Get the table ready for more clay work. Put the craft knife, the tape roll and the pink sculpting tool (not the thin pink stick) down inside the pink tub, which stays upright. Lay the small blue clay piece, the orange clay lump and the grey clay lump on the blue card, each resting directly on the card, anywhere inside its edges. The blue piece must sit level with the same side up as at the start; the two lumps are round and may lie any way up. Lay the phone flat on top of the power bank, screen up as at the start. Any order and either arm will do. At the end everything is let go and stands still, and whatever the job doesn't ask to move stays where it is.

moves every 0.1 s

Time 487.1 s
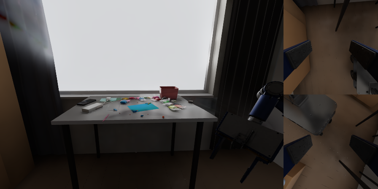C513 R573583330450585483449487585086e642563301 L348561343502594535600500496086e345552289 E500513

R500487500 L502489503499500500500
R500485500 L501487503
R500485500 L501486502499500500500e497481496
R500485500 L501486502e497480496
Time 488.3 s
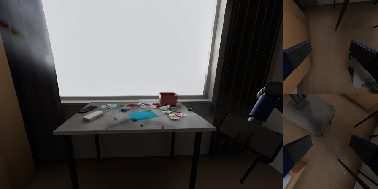C514 R572584331450585483449487585086e642565302 L348565347502595531600499496086e346555293 E500513

R500484500 L501487503
R500484500 L501486502499500500500
R500490500 L501490502
R500490500 L501490502
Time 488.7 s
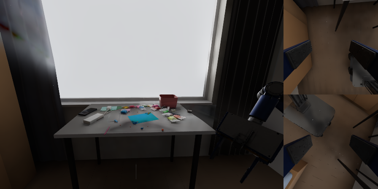C514 R571586332450585483448487585086e641567303 L348568347501595531600500497086e347557293 E500513

R499487500 L501489502499499500500
R499484500 L501487503
R500485500 L501486503e497481497
R500485500 L501486502499500500500e497481496
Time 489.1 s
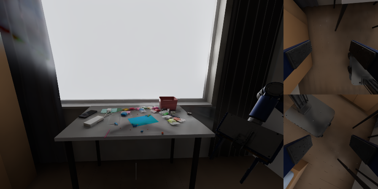C514 R570584333450585483449487585086e640565303 L347567350501596529600500497086e346555296 E500513

R500485500 L500486502
R500484500 L500487503
R500489500 L500491502
R500490500 L501491502499500500500
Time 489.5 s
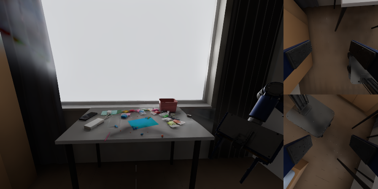C513 R567584332450585483449487585086e637564302 L344566350501596529600500497086e344554295 E500513

R500488500 L502489502
R500484500 L501486502
R500485500 L501486503499500500500
R500485500 L501486503
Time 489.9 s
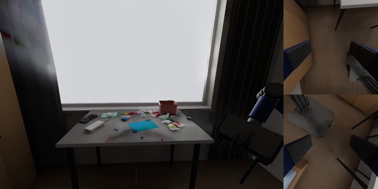C513 R572585330449585483449487585086e642565300 L350568350501596527600499497086e350555296 E500513

R500484500 L501486503499500500500
R500484500 L501487503
R500489500 L501491502
R500490500 L500490501499500500500e503490504
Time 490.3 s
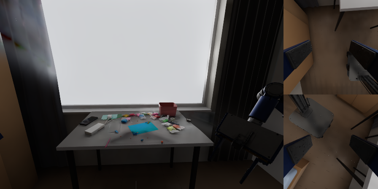C513 R572585332450585483448487585086e642565303 L350569351501596527600500498086e351556297 E500513

R500488500 L501488502
R500484500 L501486503
R500485500 L501487503499500500500
R500485500 L501486502
